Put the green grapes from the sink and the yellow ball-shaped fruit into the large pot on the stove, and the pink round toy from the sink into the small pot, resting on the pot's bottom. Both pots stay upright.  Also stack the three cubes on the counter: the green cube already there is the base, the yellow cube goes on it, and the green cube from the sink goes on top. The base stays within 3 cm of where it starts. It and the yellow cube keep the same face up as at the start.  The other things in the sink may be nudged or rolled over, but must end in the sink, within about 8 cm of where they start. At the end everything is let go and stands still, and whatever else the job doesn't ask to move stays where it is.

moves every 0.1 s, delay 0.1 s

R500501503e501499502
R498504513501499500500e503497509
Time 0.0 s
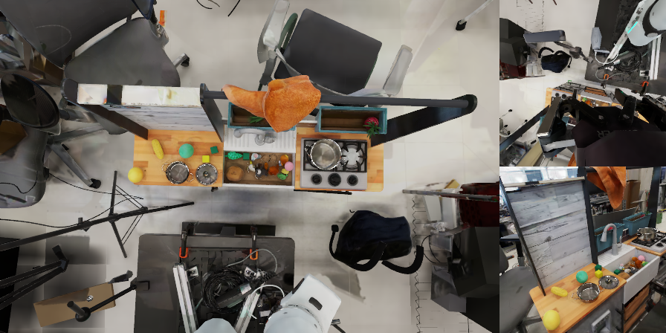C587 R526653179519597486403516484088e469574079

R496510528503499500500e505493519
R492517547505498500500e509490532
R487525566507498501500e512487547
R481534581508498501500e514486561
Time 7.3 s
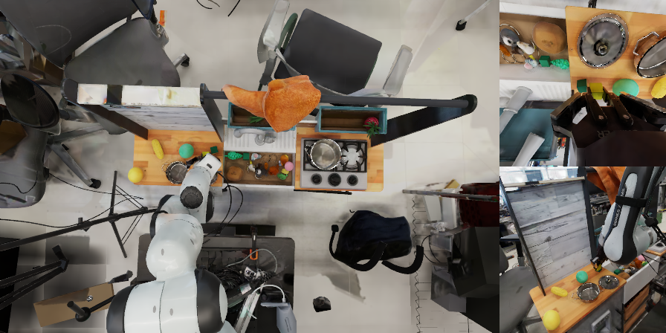C587 R458766275498589545400501493030e464625184

R517484511499491501490
R511497509500493500490
R502503510500494501490
R496504510501495501490
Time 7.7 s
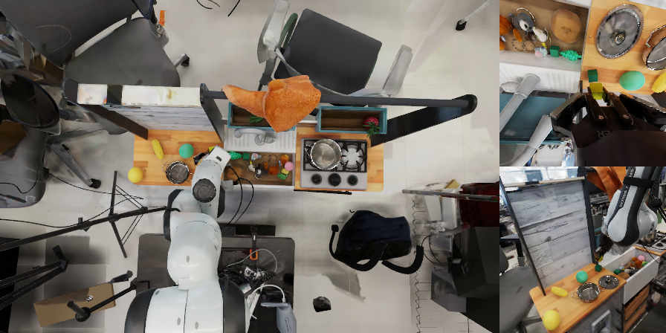C587 R465762277495590544401501487030e473622183

R493507509501496501490
R494509507501497501490
R495511506
R496511506
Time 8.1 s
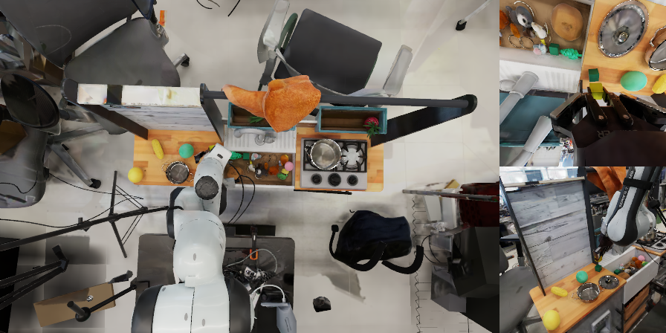C587 R464764279493590543401500485030e475624184

R497511506
R497508505
R496505505
R496502505
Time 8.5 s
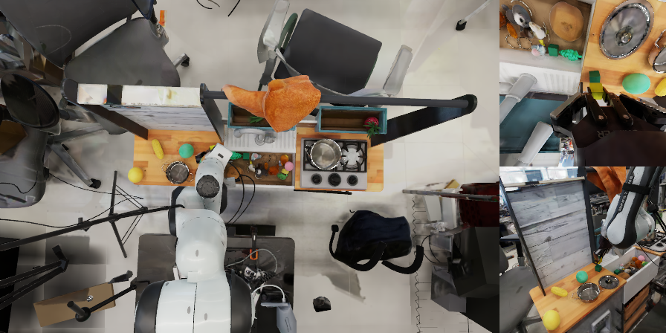C587 R465767279493590543401500485030e475626184

R495501504
R495500504
R495500503
R497501503
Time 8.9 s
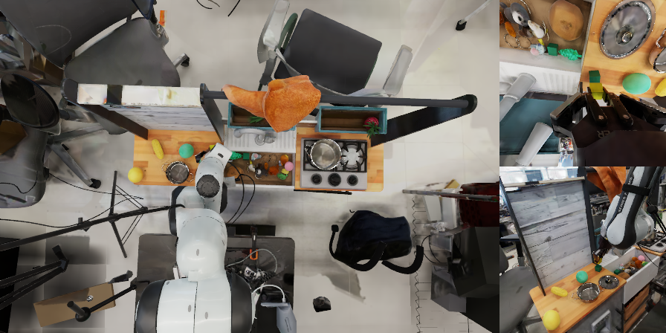C587 R464767280493590544401500484030e475626185

R498501502
hold
hold
hold
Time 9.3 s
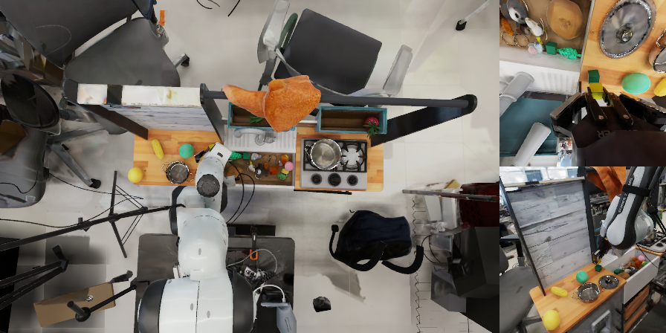C587 R464767280492590544401500483030e476627185

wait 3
R500503500501497499490
R500506499500494499490
R500509499500493499490
R501510499500493500490
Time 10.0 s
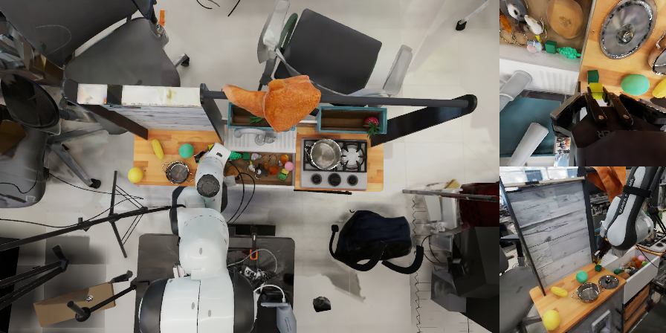C587 R463768280491590544402500479030e477628185

R502510500500495500490
R501509500500497500490
R500508500
R498507500
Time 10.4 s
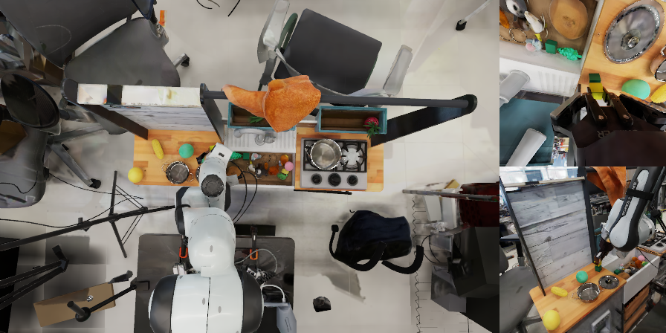C587 R464771280489590543403500475030e480630185

R497504500
R498502501
hold
hold
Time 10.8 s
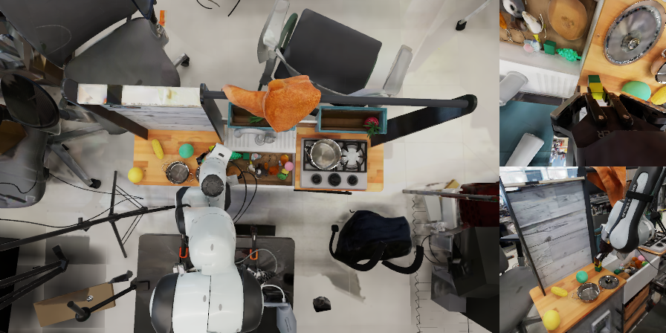C587 R463772279489590543403500475030e480631186

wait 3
R500500500500500500526
R500500500500500500526
R500499500500500500526
R500499500500500500519
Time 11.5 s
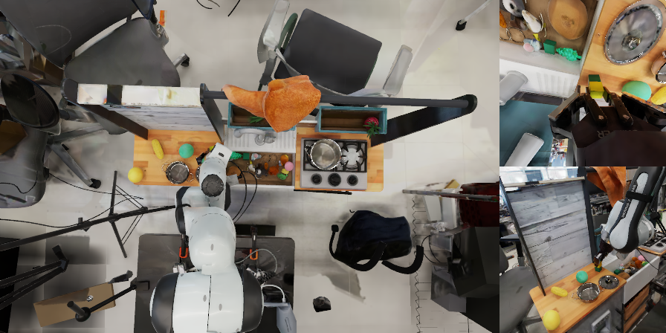C587 R463772280489590543403500475045e480631186

R500489498500500500511
R500480496
R505467492499501500500
R510457486497502500500
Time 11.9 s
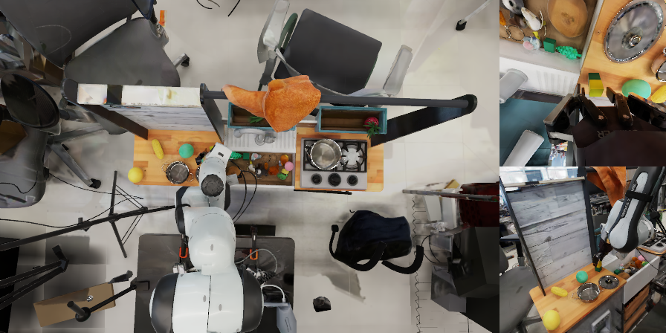C587 R463770281489589544403501474056e480629185

R523465478495505500500
R533477471492509501500
R541492466490511501500
R544502465490513502500
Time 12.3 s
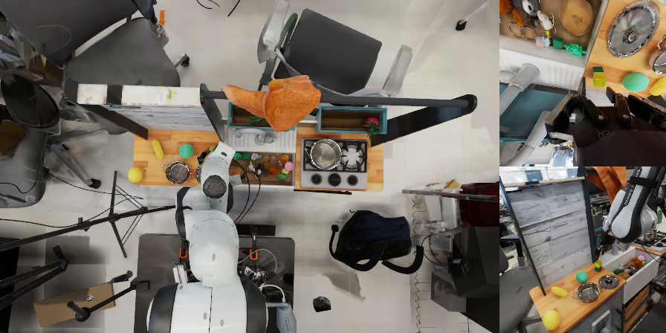C587 R470762279491590544402501478056e483623183

R543509468490514502500
R541513472490514502500
R538517477490514502500
R536521482491513502500
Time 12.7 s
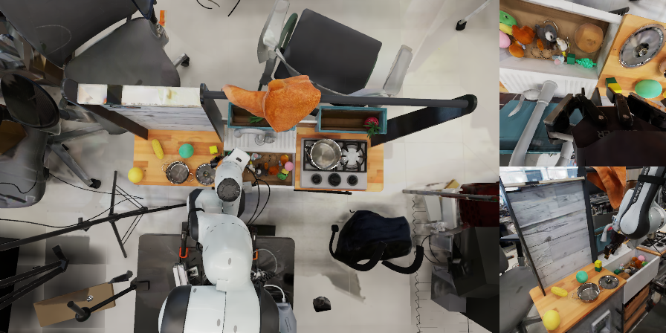C587 R483766273494592539401499488056e488623182

R534527487491513502500
R534531491492513502500
R531536495493512501500
R527537498494511501500
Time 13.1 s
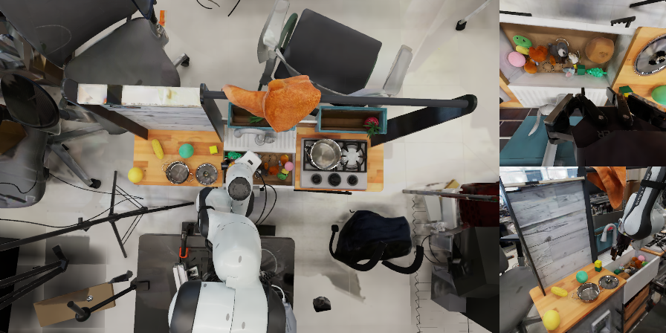C587 R493774269497594533400498497056e491627182

R519530500495509501500
R513527501496508502500
R509524502496507502500
R508522502496506502500
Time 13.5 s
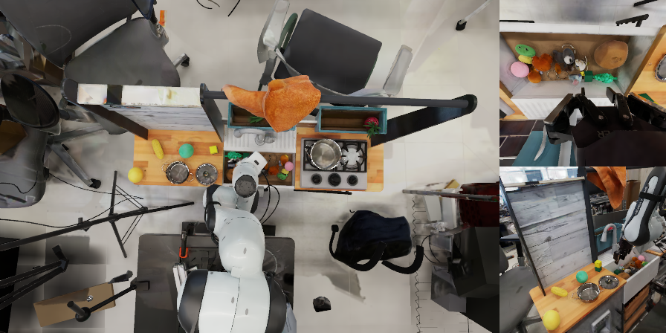C587 R497782269498595532400498501056e492634184

R508520501496506501500
R507516501497505501500
R506514500497505501500
R505512500497505501500
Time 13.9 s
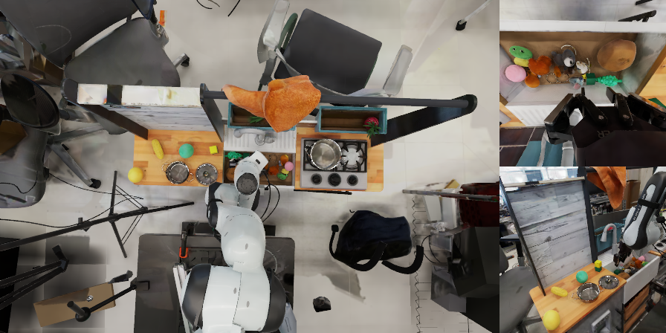C587 R498787270499595531400498502056e492639185

R504511499497505501500
R504511499497505501500
R504511499497505501500
R504509498497504501500
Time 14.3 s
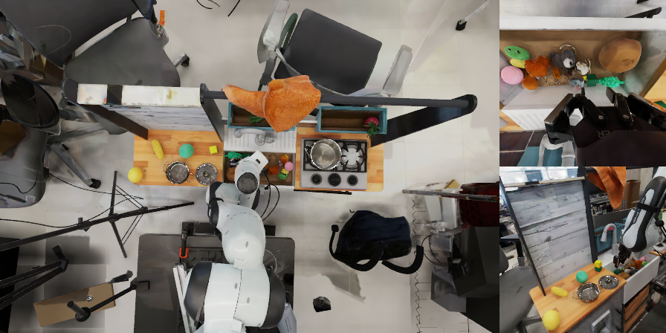C587 R498790271499595531400498502056e492641185

R504506498497504501500
R503504497497504501500
R503502497497504501500
R503502497497504501500
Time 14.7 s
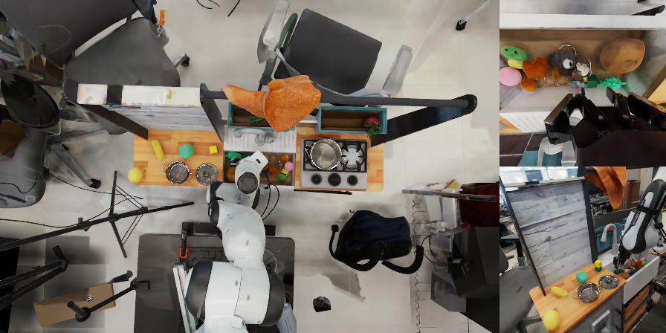C587 R498791271498595531400497503056e492643185

R503501497497504501500
R502500498498503500500
hold
hold
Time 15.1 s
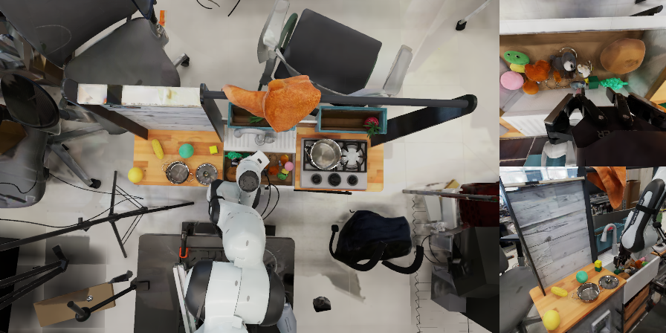C587 R499791270499596529400497506056e492643185

hold
hold
hold
hold
